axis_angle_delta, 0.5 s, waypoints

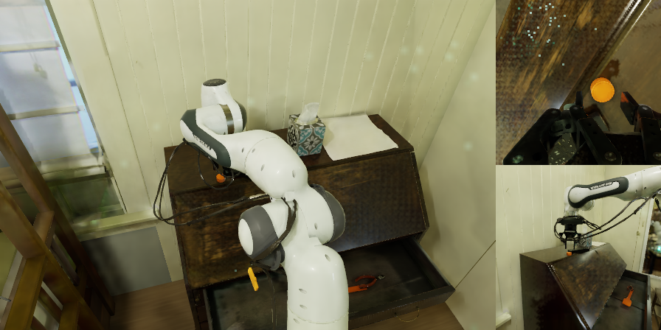R 671 192 308, 0 0 -100, 73 69 0, 50. Camera -173 157 1074, 75 -5 -66, -7 -100 1

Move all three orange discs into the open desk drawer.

position: 0.6 0.3 -4.5; gripper: 5.1
